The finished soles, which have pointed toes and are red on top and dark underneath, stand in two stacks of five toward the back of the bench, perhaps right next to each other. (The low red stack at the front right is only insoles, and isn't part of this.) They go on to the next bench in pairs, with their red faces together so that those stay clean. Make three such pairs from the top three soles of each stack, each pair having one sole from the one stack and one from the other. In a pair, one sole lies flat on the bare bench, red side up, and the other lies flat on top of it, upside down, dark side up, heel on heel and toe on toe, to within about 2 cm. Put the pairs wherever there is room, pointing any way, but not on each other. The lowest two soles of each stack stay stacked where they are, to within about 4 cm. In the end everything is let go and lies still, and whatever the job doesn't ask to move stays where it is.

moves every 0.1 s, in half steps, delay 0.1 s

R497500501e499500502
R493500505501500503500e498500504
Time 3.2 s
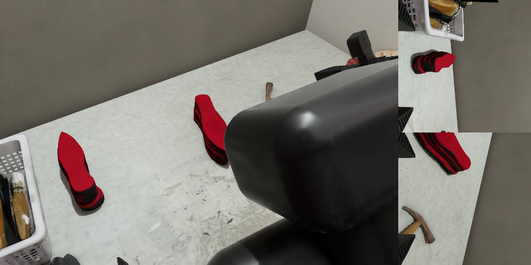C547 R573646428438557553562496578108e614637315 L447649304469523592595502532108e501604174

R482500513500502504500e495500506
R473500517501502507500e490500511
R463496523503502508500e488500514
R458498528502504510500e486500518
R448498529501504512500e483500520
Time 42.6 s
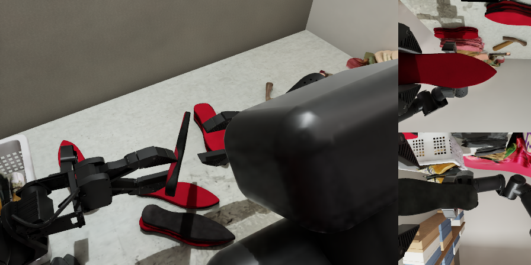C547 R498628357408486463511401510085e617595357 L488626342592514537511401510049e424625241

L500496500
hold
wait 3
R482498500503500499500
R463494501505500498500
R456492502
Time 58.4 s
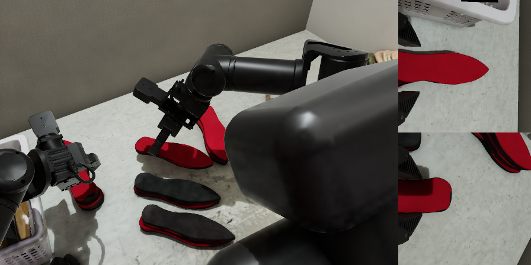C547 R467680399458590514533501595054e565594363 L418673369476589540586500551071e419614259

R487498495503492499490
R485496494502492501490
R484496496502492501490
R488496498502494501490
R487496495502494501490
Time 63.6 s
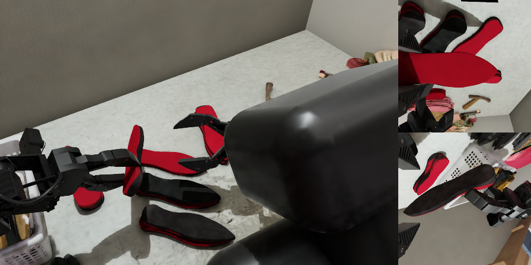C547 R484644371401515501488417554082e620594357 L464643351568558546554419522052e416614242

R527476478526480520500 L550468483506508471490
R526472480524480519500 L550466481506508471490
R524468476524480519500 L550464481506508471490
R525466479526480520505 L550464481506510471490
R523464478527480521505 L551462480506510471490
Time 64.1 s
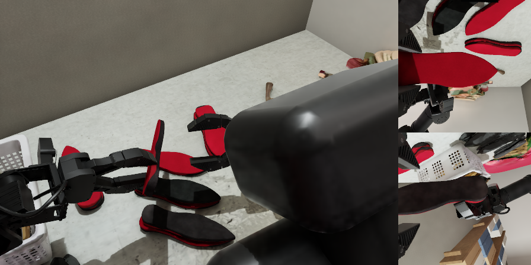C547 R491637364401498483496405532083e619594357 L476635346583537542534407515052e419618241

R521466482526480520505 L548460482505508473490
R520466479524480519500 L545460483505508473490
R517472484520484517500 L537466486504506480490
R514476487517488516500 L528474490504504484490
R505486494510494507500 L515482497503502490490
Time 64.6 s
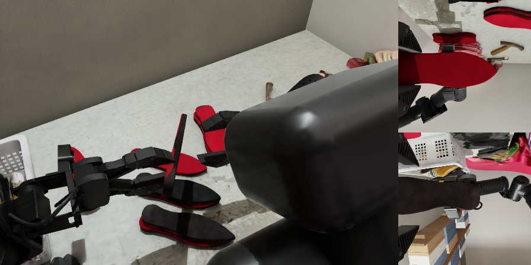C547 R497630358407487465510401512088e617593358 L487627342591517537514402510052e422622241

R500492500 L505490498
R498496499 L500494500
L500494500
L500494500
L502494501
L502496501
L502496501
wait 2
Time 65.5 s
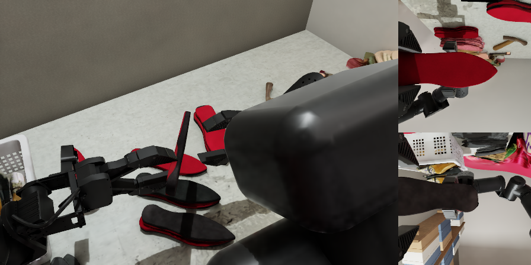C547 R498628357408486463511401509088e616593359 L488626341592514537511401510052e423623241

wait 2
R482498504
R464496504
R455494504
R458496503
R476498503499498502460
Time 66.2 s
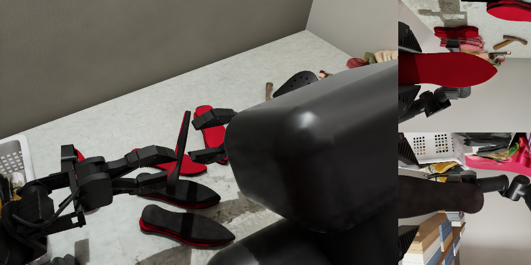C547 R491628358408486463511401509088e613594360 L489626342592514537511401509052e423623241

R491498500499498502460
R498502499500500500460
R499502497500500500460
R499502497500500500460
R499502497500498500460
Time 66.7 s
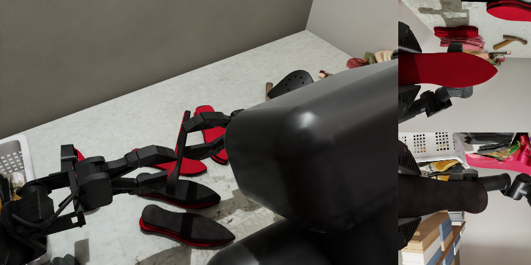C547 R489627359408485463512401510065e610594361 L488626342592514537511401509052e423623241

L500500500500500500518
L500500500500500500518
L500500500500500500516
L498502499499500502507
hold
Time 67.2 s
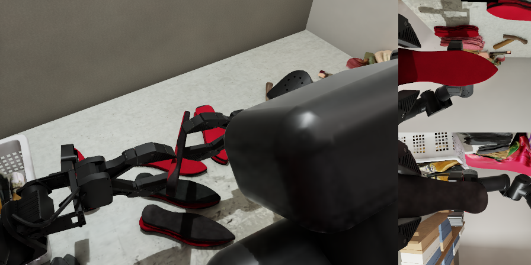C547 R489627358408485462512401509065e610594361 L489625341592514537511401509068e423623241

L498504499
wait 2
R515502501494506495490 L487502502
R530506500488510489490 L476500503
R529520509481516485490 L461496505500498504500
R518530516476520481490 L453494503499498506500
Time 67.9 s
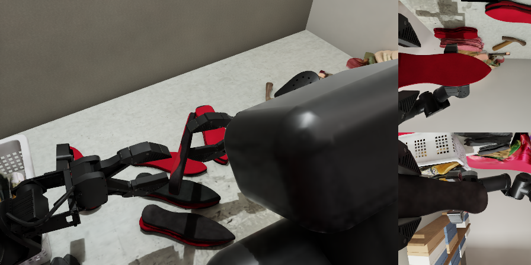C547 R492628359406488468508401515065e614594359 L485626342592515537512401510069e422622241

R504540522474520480490 L447492502500498509500
R492542528474520480490 L447492502499496511500
R487544529474520480490 L454492498498496512500e471456491
R488542527474520480490 L462494496498498512500e472456490
R488544527473520479490 L471494496500498513500
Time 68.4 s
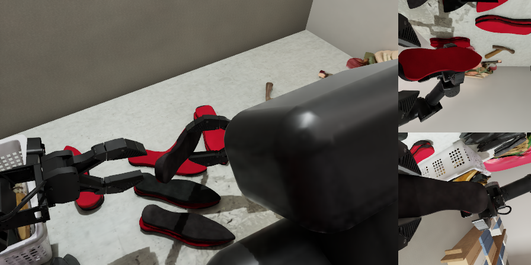C547 R491638366401501488495407537065e620594357 L473624342589524539521403512069e416614240

R488544527473520479490 L478492495499498511500
R490544528474520480490 L480492494499496511500
R488542527474520480490 L480494494499496511500
R488542527474520480490 L481494492499498511500
R487542525474518480490 L480494494499498511500
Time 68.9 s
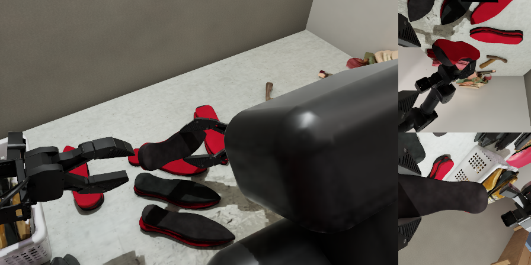C547 R487649375402519505488421560065e621594356 L467623340585533541531406514069e412607237

R485540524474518480490 L481494497499498511500e486466488
R483534523475520483490 L481494497499498511500e487466486
R483530523475520483490 L480494494499496511500
R484528521476518481490 L481494492499496511500
R484524521476518481490 L481494492499498511500
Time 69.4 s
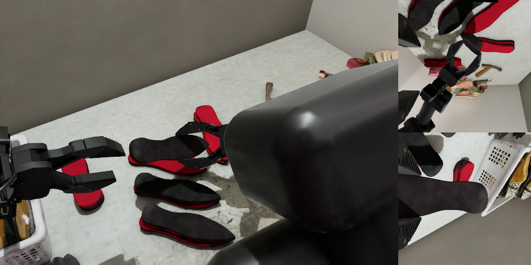C547 R485661382409539516488440579065e618595357 L462622339580542543539409516069e410600234

R485520519475518483490 L482494495499498511500
R485518515475518483490 L481494497499498511500
R488516514476520481490 L480492494499498511500
R487514511478518482490 L480492494499498511500
R487510511477518483490 L480494496499496511500
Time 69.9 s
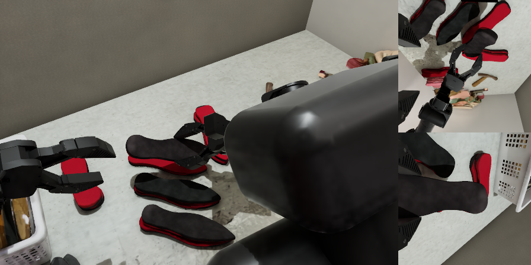C547 R483669387422560520495462592065e611594361 L457621338574550544548414518069e408596232

R489512512475520483490 L482494495500496509500
R490510515476520481490 L480492494499498511500
R488510514478520482490 L480492496499498511500
R487508516479518484490 L482492495500498509500e496474491
R490504511487510491490 L489496494501498507500e496478491
